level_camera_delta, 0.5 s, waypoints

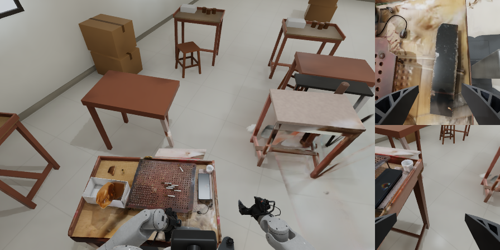R 343 1047 409, -20 58 79, 97 3 22, 89. L -43 1122 301, 38 92 13, -2 15 -99, 68. Camera 1205, 1 74 68, 100 -2 0

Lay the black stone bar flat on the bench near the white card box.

R500500500500500500499 L515505491499508504499
